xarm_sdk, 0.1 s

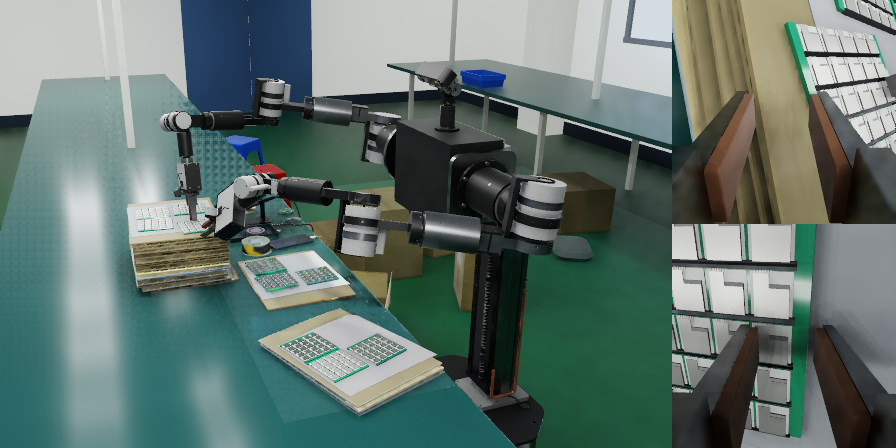R 680 -331 183, -1 24 -97, 6 -97 -24, 22. L 665 -196 185, 51 -61 -60, -24 -77 58, 22. Camera 938 1681 882, -32 -88 -34, -94 34 0
right.set_servo_cartesian([679.8, -331.1, 183.3, -166.3, -0.4, 3.6])
right.set_gripper_position(255)
left.set_servo_cartesian([665.4, -196.1, 185.2, 136.0, -32.8, 10.3])
left.set_gripper_position(258)

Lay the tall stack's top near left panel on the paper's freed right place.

right.set_servo_cartesian([679.8, -330.9, 182.7, -166.8, 0.0, 3.1])
left.set_servo_cartesian([666.4, -196.1, 185.2, 135.9, -32.7, 10.3])
